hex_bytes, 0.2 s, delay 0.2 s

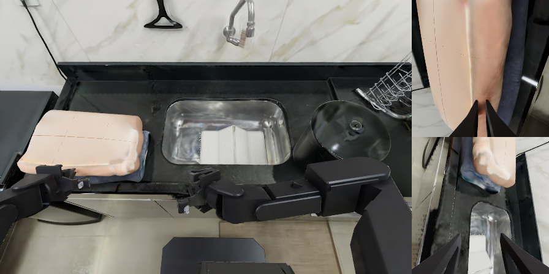R -49 597 175, -66 56 51, -2 -69 73, 50. L -424 620 211, 0 76 65, 1 65 -76, 9. Camera 931, -1 88 47, 100 1 0

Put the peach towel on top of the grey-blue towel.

8008008008008008007F17F67FE80181B7FD7F7FFF
